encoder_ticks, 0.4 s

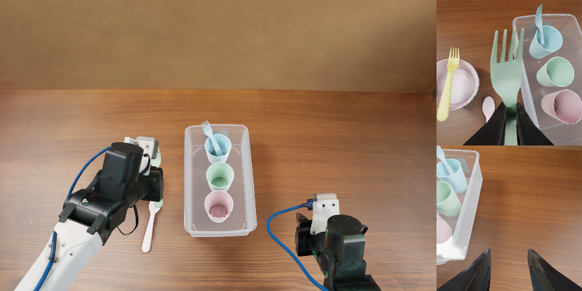R joints 4 40 36 -36 0 -2, 254 -231 190, 76 5 -64, 7 -100 0, 38. L joints -21 77 65 -37 0 -13, 348 119 217, 61 -24 -76, -16 -97 18, 11. Camera 37 -8 933, 48 -2 -88, -1 -100 2
2091,2498,2457,1642,2044,2030,38,1808,2924,2786,1629,2051,1900,11

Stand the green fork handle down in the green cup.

2091,2498,2457,1642,2044,2030,38,1608,3077,2757,1980,1843,1864,0
